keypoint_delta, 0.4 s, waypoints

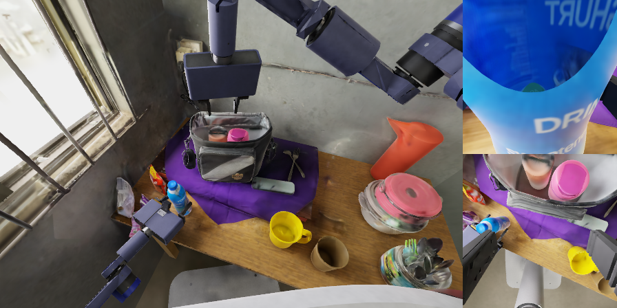R -21 317 426, -3 98 21, 99 0 15, 60. L -190 686 363, 53 14 84, 85 1 -53, 82. Base. Head -8 50. Camera 769, 0 76 65, 100 -1 0

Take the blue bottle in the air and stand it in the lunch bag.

R500500500504500500495500500 L502501502465499522535499478 B500500500 E500500
